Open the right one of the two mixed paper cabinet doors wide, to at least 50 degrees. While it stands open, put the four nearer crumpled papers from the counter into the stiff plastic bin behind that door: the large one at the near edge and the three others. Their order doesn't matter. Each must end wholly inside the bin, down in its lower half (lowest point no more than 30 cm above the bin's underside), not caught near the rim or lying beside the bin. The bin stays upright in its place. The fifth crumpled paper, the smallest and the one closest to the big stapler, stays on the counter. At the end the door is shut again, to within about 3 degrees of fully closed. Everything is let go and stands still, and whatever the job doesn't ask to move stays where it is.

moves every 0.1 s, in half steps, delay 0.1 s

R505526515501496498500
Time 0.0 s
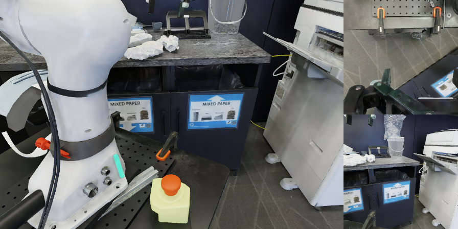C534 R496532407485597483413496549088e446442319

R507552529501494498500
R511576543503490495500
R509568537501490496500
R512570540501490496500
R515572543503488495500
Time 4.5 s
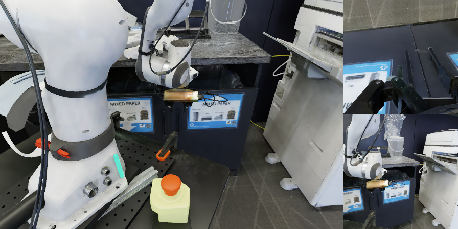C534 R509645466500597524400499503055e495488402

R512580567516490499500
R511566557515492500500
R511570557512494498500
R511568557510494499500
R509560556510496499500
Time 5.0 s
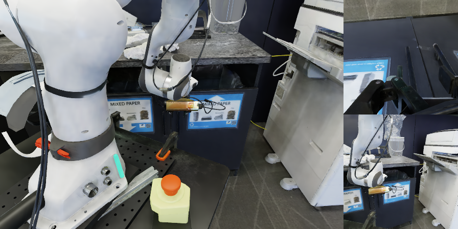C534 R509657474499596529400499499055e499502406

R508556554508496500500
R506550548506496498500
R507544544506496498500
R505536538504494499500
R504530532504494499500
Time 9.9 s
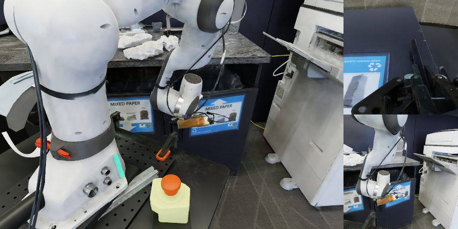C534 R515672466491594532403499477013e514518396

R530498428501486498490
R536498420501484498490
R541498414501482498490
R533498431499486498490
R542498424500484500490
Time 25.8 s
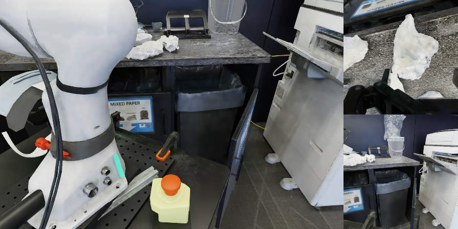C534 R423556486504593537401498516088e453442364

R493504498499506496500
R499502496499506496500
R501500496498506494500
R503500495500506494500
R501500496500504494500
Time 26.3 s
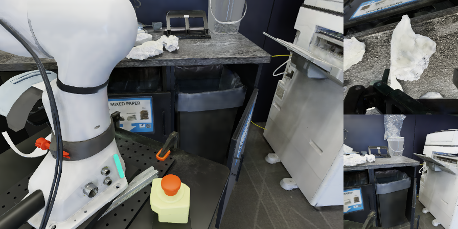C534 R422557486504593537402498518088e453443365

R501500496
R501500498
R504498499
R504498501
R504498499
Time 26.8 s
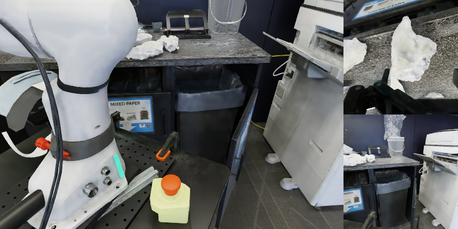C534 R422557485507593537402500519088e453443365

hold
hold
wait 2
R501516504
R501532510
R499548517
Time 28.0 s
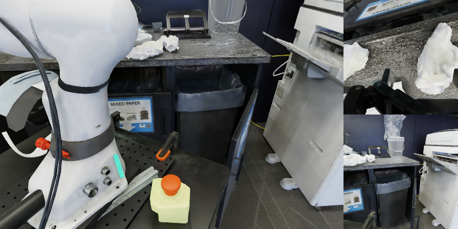C534 R425568488510593536402503520088e454446373

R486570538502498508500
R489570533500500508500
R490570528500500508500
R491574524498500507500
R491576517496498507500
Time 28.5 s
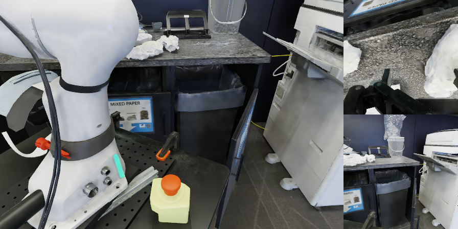C534 R425573492510592538402503520088e455449379

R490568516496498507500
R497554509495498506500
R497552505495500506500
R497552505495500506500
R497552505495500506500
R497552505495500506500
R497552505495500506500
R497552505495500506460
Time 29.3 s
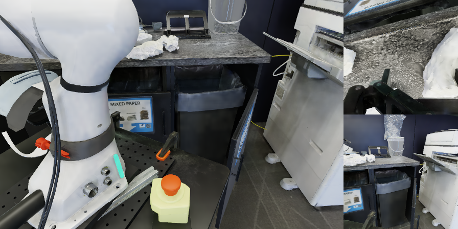C534 R424575494510592538402502520088e454451382

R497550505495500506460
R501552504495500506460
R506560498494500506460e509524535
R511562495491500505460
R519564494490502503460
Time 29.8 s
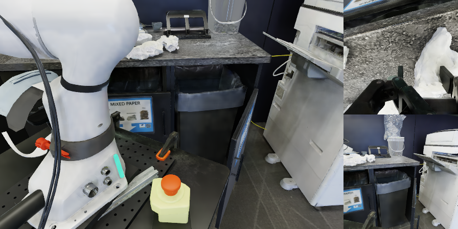C534 R420573495508591541402500518043e454451382

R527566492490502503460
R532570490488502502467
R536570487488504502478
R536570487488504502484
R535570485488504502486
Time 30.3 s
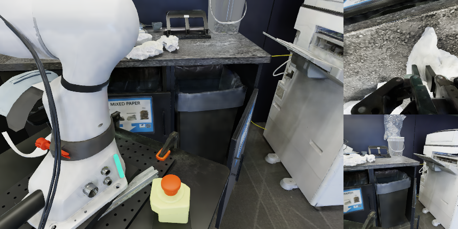C534 R419573496507591541402499518013e454451382

R535570485488502502487
R535570485488502502488
R535570485488502502488
R535570485488502502490
R535570485488502502490
R535570485488502502490
R533570486488502502490
R545548478488502502490
R556526470488502502490
R565504461488502502490
R571484453489500499490
R555486454491500499490
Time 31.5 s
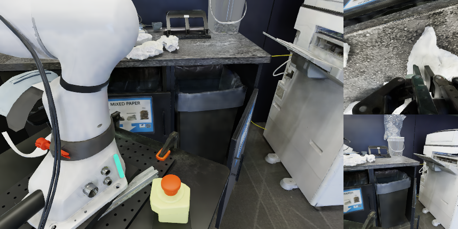C534 R425572496507592539402499520011e455450381

R529486460494498500490
R506490467
R496494472
R497498476
R498498480
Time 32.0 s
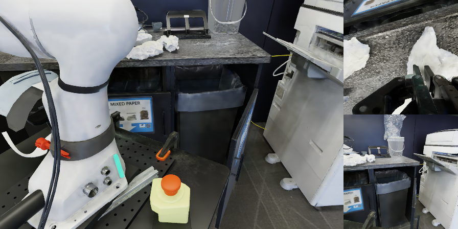C534 R429571493508592538402500520011e456448378

R502498485
R503496491
R501496496
hold
hold
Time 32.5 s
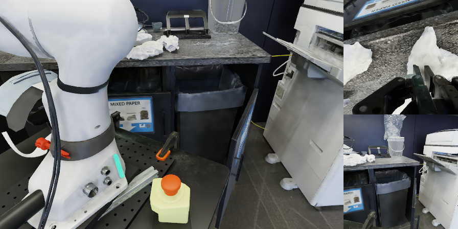C534 R429570490507593537402500519010e456447376

hold
R499502502
R499502504
R499502504
R499502504
R499502504
R499502504
R499502504
R499502504
R499502504
R499502504
R499502502
R499502502
R499502502
R499502502500500500516
R499502504500500500516
R499500504500500500516
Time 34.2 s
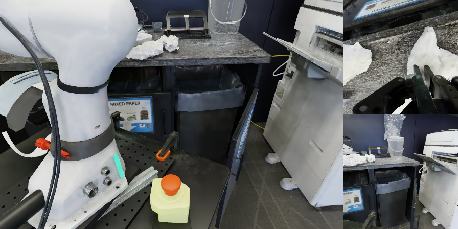C534 R429571490507593536402500519020e456447376

R499500504500500500506
hold
hold
hold
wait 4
R497478497500500500515
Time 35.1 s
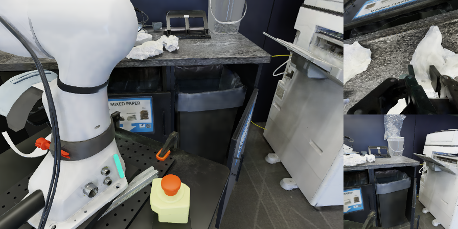C534 R429571491507593537402500519026e456447376

R492456494500500500515
R483438493500502500533
R476426489499502498523
R468426485499504496540
R461430483498506494538
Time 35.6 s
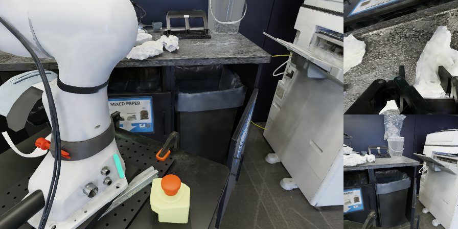C534 R425564492505592538402497520054e455446374

R474452483496504495529
R486470483496504495519
R499486484497504497509
R506494486497504497500
R506496486497506497500
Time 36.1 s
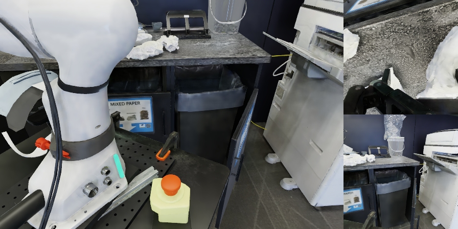C534 R421557492506592538402498520088e453445370

R506496486497506497500
R505494488
R501492491
R500494494
R501498496
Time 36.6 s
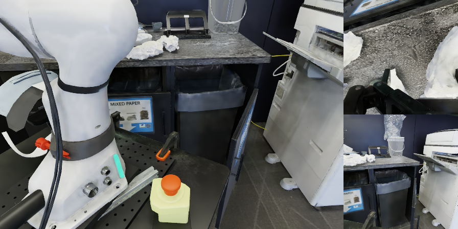C534 R421556490508593537403500522088e453444369

hold
R501504498
R501504498
R501504498
hold
hold
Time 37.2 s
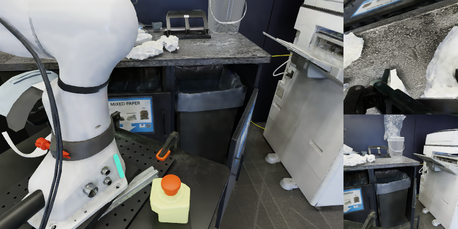C534 R421556490508593536403500523088e453444369

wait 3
R501506504
R503514503
R504522505
R502528508
R501528510
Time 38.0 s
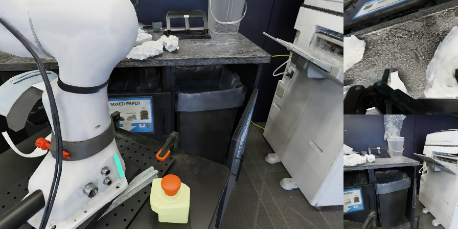C534 R422558489509593535403501524088e453444369

R498530515
R499532517
R500534519
R500536519
R499532517
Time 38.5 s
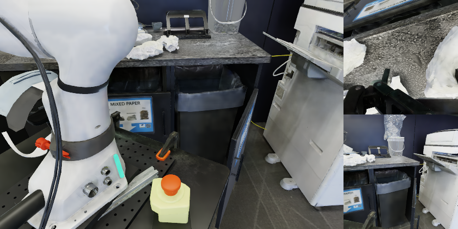C534 R423562489510593535403501524088e454445371

R497532518
R497532518
R497534518
R497536518
R495532518
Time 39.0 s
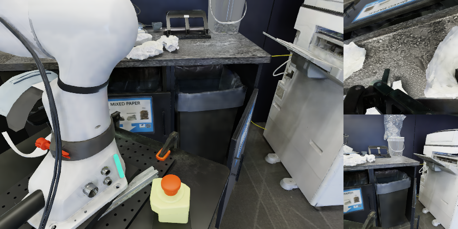C534 R424566489510593535403501524088e455446374

R493530517
R490528516
R490522516
R488520516
R490520516
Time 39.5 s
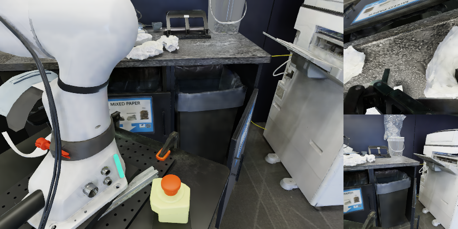C534 R424570490510593535403501524088e455447376

R490520516
R490518516
R490516516493496504500
R490512514485496507500
R490508514477496507500
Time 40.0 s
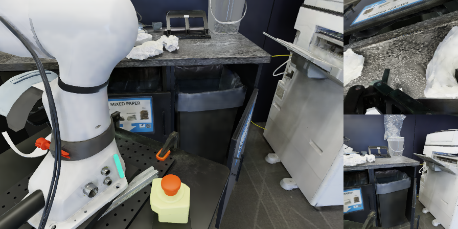C534 R424572489508594533403500524088e455448378

R492506515473494506500
R490506516471494507500
R490508516469494509500
R488510514469494509500
R488510516469494509500
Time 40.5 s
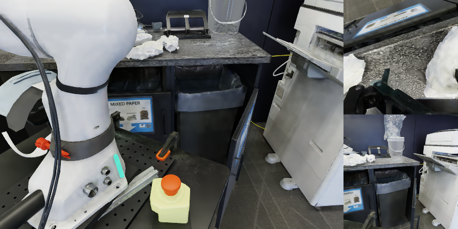C534 R424571489505598518403501525088e457450380

R488510514468494510500
R487512512468494510500
R489512512466494512500
R489512512466496512500
R490514516476496511500
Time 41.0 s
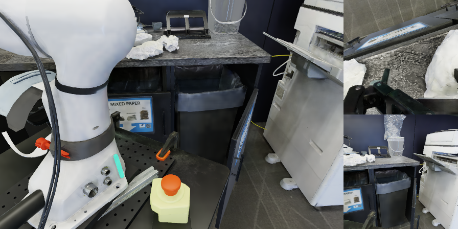C534 R424570488502600500403502524088e458453385

R489514518484496509500
R488514516492494507500
R489512512494494506500
R490508509495496506500
R492506509495496504500
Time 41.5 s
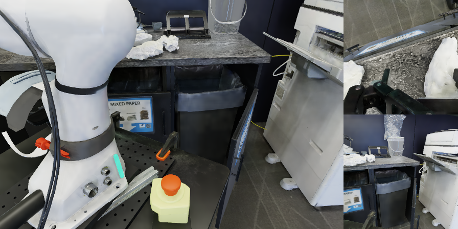C534 R424571489500600495403501524088e460456389

R494506508495496504500
R494506508
R495504506
R496502501
hold
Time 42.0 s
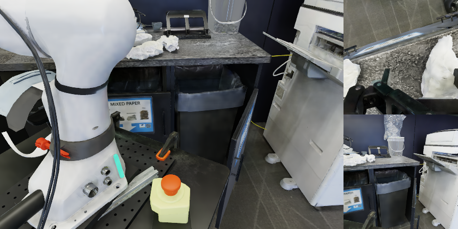C534 R423572490498600493402500522088e460457391

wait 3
R501498498
R503498497
R503498497
R504498499
R503498497
R503498497
R503498497
R503498497
R503498497
hold
hold
